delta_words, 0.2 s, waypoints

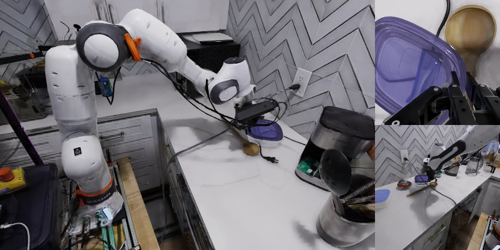R 271 507 672, 33 94 5, -93 33 -16, 15. Camera 582, 0 57 82, 100 1 0

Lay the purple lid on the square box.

R right 6 down 4 away 1 ccw 1 close 15
